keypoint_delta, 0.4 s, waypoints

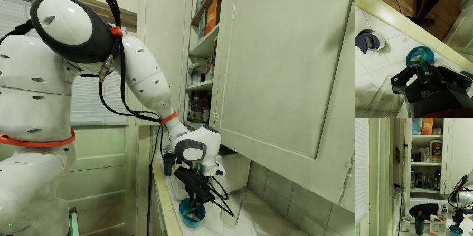R 99 426 438, -10 99 9, -72 -14 68, 22. Camera 515, 1 13 99, 100 -7 0

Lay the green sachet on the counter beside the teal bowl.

R502506505487501507487496507
